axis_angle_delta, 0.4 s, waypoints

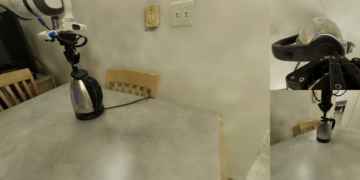R 694 97 255, -3 3 -100, 24 97 2, 0. Camera 292 -487 427, 76 47 -44, 49 -87 -8

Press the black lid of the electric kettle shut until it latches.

position: 0.9 0.5 -2.5; rotation: -0.68 -0.73 0.10 2.2
